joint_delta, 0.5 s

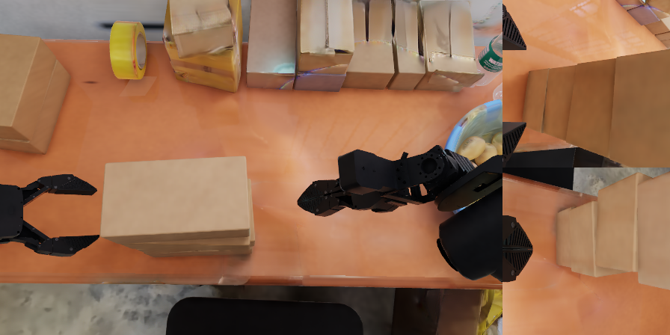R joints -19 -47 33 -140 -1 59 70, 321 -49 131, -3 59 -81, 100 7 1, 0. L joints 37 47 37 -114 16 8 -84, 278 331 126, 18 -73 -66, -97 -23 -1, 80. Camera 153 44 801, 32 2 -95, 5 -100 0

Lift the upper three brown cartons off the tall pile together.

R445526562521521506518500 L520508487493499481509499
